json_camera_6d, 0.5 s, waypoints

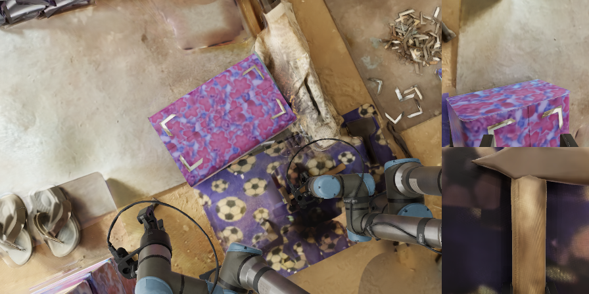R 351 162 1463, 0 11 99, -51 -85 10, 24. L -186 193 1007, -18 -38 91, -42 -80 -42, 50. Camera 1498, -1 -7 -100
{"right": {"position": [0.351, 0.162, 1.463], "rotation": [-0.860, 0.507, -0.057, -0.511, -0.855, 0.096], "gripper": 0.024}, "left": {"position": [-0.186, 0.193, 1.007], "rotation": [-0.888, 0.460, 0.012, -0.422, -0.802, -0.422], "gripper": 0.050}}

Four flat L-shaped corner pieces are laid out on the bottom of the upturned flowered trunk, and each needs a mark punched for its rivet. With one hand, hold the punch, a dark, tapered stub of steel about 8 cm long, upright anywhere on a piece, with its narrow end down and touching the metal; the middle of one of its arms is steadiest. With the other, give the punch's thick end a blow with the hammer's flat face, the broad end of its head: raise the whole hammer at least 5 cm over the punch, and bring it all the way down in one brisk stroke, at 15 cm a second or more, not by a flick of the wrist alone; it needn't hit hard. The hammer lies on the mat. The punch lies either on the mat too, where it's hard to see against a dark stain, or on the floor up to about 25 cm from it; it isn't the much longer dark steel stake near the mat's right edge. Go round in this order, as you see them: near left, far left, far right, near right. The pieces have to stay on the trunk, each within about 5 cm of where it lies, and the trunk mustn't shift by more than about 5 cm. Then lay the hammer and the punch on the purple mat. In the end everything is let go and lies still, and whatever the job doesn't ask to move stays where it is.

{"right": {"position": [0.351, 0.161, 1.447], "rotation": [-0.860, 0.507, -0.056, -0.510, -0.855, 0.097], "gripper": 0.000}, "left": {"position": [-0.186, 0.193, 1.007], "rotation": [-0.888, 0.459, 0.011, -0.420, -0.803, -0.423], "gripper": 0.050}}
